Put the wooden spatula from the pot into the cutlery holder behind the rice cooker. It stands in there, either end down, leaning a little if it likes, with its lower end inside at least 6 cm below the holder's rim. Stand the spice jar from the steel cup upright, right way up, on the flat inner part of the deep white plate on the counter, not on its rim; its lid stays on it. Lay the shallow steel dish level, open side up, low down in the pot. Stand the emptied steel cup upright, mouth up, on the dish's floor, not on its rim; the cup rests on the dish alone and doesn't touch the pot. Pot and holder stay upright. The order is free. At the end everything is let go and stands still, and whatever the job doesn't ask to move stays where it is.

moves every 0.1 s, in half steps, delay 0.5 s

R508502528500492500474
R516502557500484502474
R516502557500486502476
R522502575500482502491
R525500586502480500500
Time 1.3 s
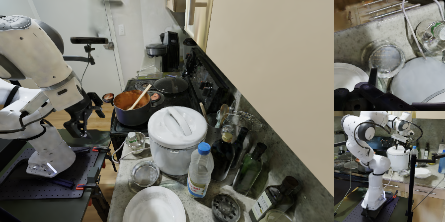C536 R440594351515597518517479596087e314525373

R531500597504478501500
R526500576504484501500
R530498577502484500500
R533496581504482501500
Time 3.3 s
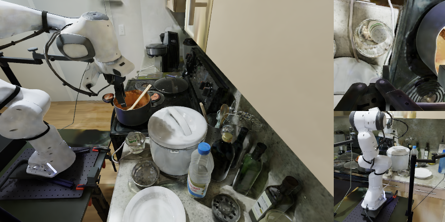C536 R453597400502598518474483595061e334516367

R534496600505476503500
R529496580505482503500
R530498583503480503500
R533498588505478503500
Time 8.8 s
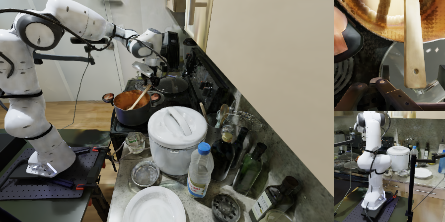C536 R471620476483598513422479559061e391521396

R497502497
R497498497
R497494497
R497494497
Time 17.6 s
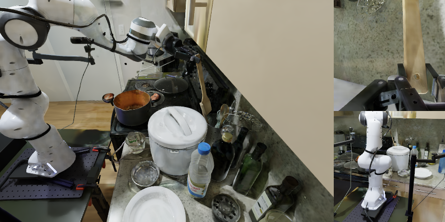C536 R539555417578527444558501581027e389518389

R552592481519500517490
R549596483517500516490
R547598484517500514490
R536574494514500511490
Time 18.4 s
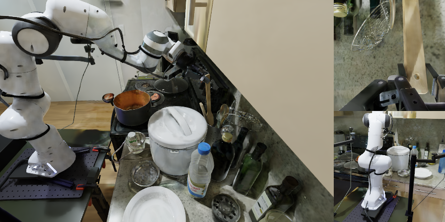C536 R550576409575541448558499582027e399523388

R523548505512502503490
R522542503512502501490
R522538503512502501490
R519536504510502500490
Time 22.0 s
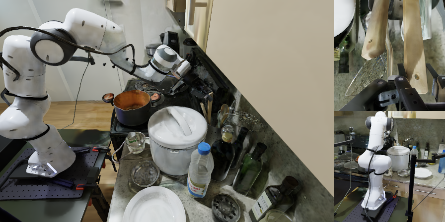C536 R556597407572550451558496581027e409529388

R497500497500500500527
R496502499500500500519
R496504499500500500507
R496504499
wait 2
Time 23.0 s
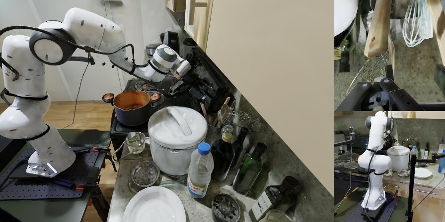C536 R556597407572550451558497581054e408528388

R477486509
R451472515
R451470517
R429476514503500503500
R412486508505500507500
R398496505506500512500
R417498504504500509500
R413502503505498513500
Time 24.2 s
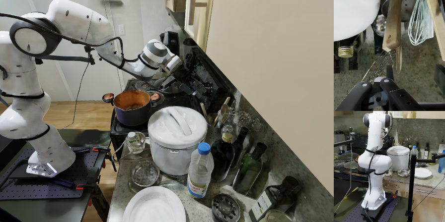C536 R541592409571553453557496582054e396521387

R416512497508492518500
R408518497510490521500
R429512498509490516500
R428510494509490514518
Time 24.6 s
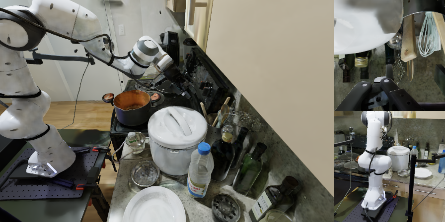C536 R529594409566560456557497582054e387517385

R424512493509492516518
R413516492510490519517
R433510495507492514500
R430510492507492514500
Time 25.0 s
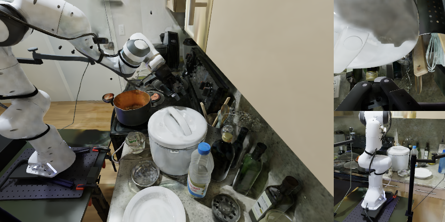C536 R518596409562567459556499583054e379514383

R427512489509490514500
R416518489511490517500
R436510492509490512500
R432514493509490512500
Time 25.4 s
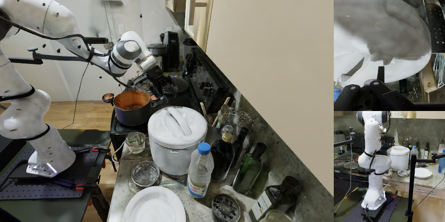C536 R506599407556574464554500584072e370512380

R429520496509490514500
R419528496511490517500
R439518498509490512500
R439522496509490512500
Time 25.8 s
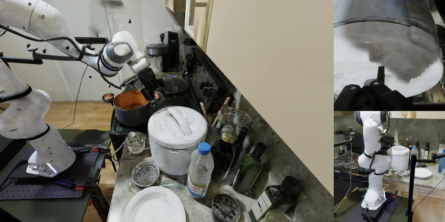C536 R495603405551580468552501585072e362511378

R438528494511490515500
R430536492511490517500
R448526496509490512500
R446528496509490512500
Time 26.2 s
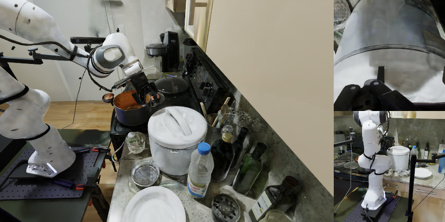C536 R484608403544586473550501586072e354511376

R443534497511490513500
R438542494513488515500
R453530497510490510500
R454532496510490510500
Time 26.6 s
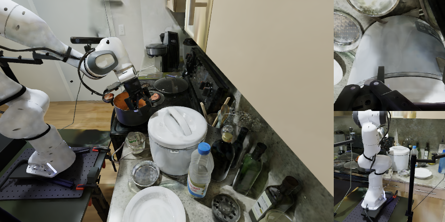C536 R473615400536591478548502588072e348512372

R457530498510490510500
R459532499510490510500
R466528498510492509500
R477518501509492506500
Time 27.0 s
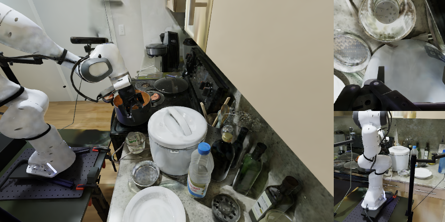C536 R463623398528594483546502589072e345513369

R487514503507494504500
R494510507506494501500
R498508508506494499500
R500506508506494499500
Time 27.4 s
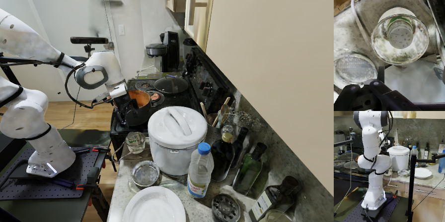C536 R456630396521597487544502590072e343513367

R503506507504494499500
R505504507504494499500
R506506508504494501500
R509504506504494501500
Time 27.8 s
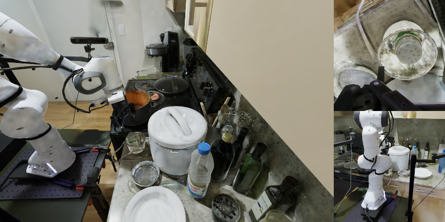C536 R453634395519598489543502590072e343513366

R511500507
R514496509
R516494512
R516492512
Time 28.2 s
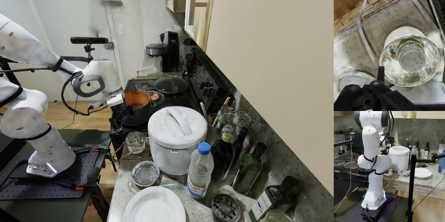C536 R451636395518598490542501591072e343513366

R516492512
R517494508
R513494505
R512496503
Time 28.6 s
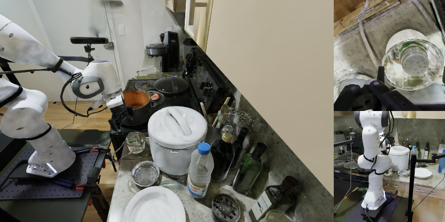C536 R450637394517598491542501591072e343513366

R510498502
R506502501
R502504500
hold
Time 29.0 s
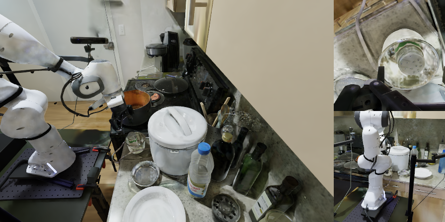C536 R451636395518598492540500591072e343513366

hold
hold
hold
hold
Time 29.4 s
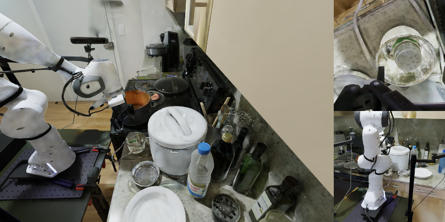C536 R452636396518598493540500592072e344513366

R502516498
R505534497
R507552495
R508566492
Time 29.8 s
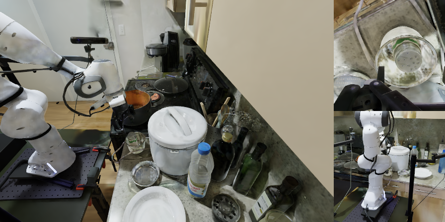C536 R452636396518598492540500592072e346513367

R509566488
R508562483
R508550481
R506538481497502497500
R506524483495504495500
R504514484495504495500
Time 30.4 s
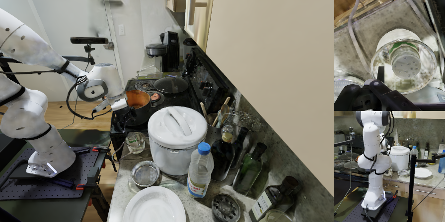C536 R454643397517598494539499592072e352512369

R503506488495502495500
R502502490
R502500490
R502500490
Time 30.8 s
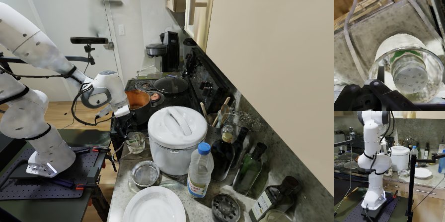C536 R454650396516599494539499592072e359511372

R502500490
R500500492
R497502495
R494502499
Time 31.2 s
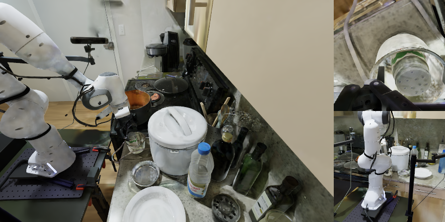C536 R455650396516598494540499592072e360511372

R494504501500500500460
R496504499502500500460
R498504500502500500460
R498502500502500500460
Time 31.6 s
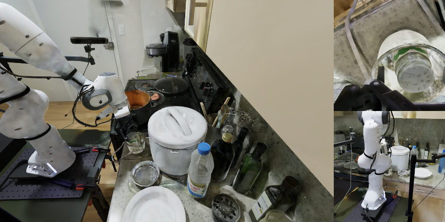C536 R455650395518598492540500592072e360511372

R498502500500500500460
R498502498500500500461
R500468498500500500461
R505436497
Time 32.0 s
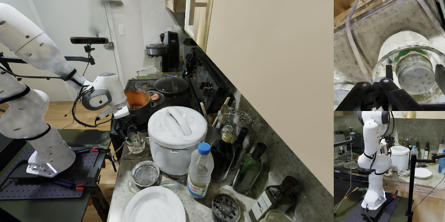C536 R455650395518598492540500592039e360511373

R517392489
R528350486
R531328472504500501490
R527324461
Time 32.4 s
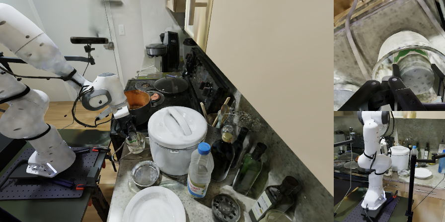C536 R455650395519598492540500592039e360511373

R516358446508500502490
R510394439507498504490
R505424433507498504490
R501450453507498506490
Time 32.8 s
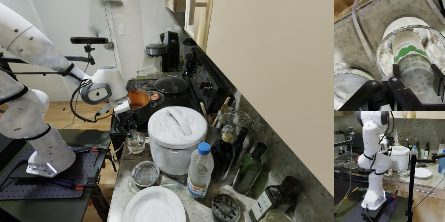C536 R459640392519598489542502591039e353512370

R504464446507498506490
R510470439507498506490
R513472425505498505490
R512476439505496505490
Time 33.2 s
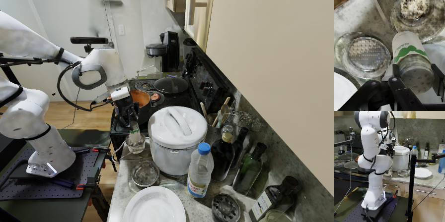C536 R463620381520597489544501590039e342514366

R517484436505496505490
R522494431503496505490
R529500420503498505490
R527500434
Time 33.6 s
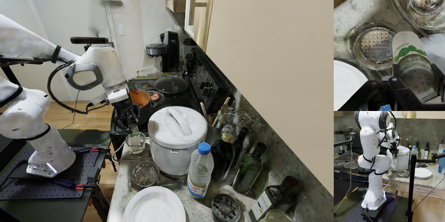C536 R465617371520597489545501589039e340514365

R534506432
R538512431
R545518422502496502490
R538514435
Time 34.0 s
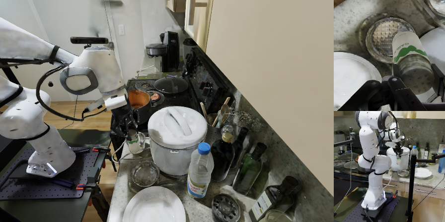C536 R466617360519598490546500589039e341514364

R540516433
R544520432502498500490
R548524425
R540518441
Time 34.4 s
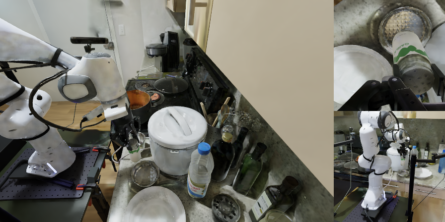C536 R469619351518598490547500588039e346513364

R541522440
R545526438504500501490
R549532429
R542524442
